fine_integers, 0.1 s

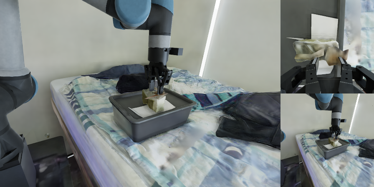R 528 -135 239, 0 -3 -100, 1 -100 3, 41. Camera 190 -513 422, 53 76 -38, 83 -56 6
52837,-13489,23937,31086,205,66,4096

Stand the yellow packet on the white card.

52844,-13494,23855,31099,213,33,5144
